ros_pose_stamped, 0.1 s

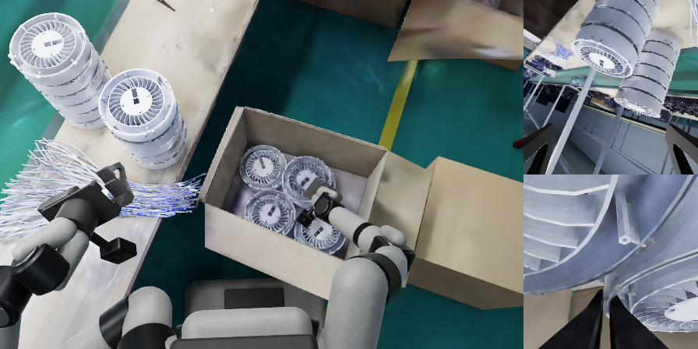R 424 -245 -293, 32 -27 -91, 67 74 1, 5. L 275 241 363, 79 -2 -62, -29 88 -39, 89. Camera 30 -23 1075, 32 -1 -95, -4 -100 0
right_pose: {position: {x: 0.4242, y: -0.2445, z: -0.2926}, orientation: {x: 0.352, y: 0.911, z: -0.072, w: 0.204}}
right_gripper: {position: 0.0052}
left_pose: {position: {x: 0.2753, y: 0.2412, z: 0.3632}, orientation: {x: -0.219, y: 0.872, z: -0.116, w: 0.421}}
left_gripper: {position: 0.0893}

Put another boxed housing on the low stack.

right_pose: {position: {x: 0.4242, y: -0.2502, z: -0.2792}, orientation: {x: 0.358, y: 0.908, z: -0.079, w: 0.205}}
right_gripper: {position: 0.0000}
left_gripper: {position: 0.0891}
